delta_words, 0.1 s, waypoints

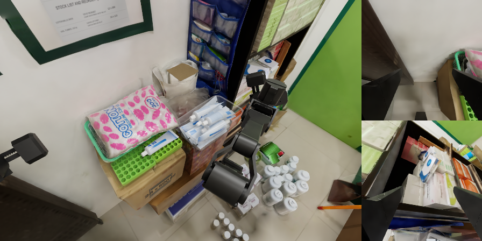R 305 469 518, 30 28 91, 35 86 -37, 86. L -430 399 188, -45 67 59, 78 -2 62, 86. Camera 663, 0 79 61, 100 0 0

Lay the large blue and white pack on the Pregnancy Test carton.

R right 45 down 8 away 64 tipaway 8 cw 1 tipleft 9 L up 1 tipaway 0
